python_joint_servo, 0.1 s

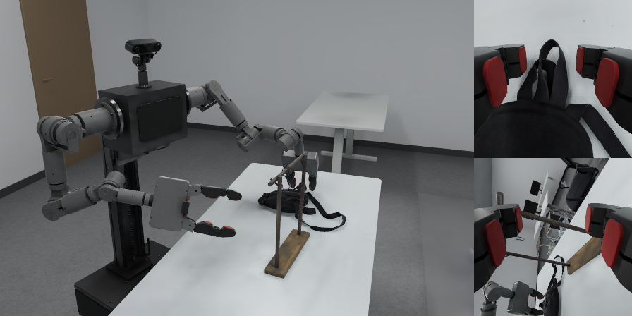R joints 89 -90 62 116 10 -35 -120, 638 -120 265, 81 56 -17, 6 -37 -93, 106. L joints -123 -71 122 -76 -2 119 -122, 475 714 38, -17 55 -82, 97 25 -4, 89. Torso joints 580. Base. Camera 1423 -1164 953, -56 75 -34, 80 60 0
right.servo_j([1.548, -1.573, 1.073, 2.025, 0.174, -0.610, -2.092])
right.gripper.move(0.106)
left.servo_j([-2.141, -1.241, 2.124, -1.331, -0.041, 2.069, -2.128])
left.gripper.move(0.089)
torso.move(0.580)
base.move(0.000, 0.000, 0.000)

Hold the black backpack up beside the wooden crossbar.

left.gripper.move(0.088)
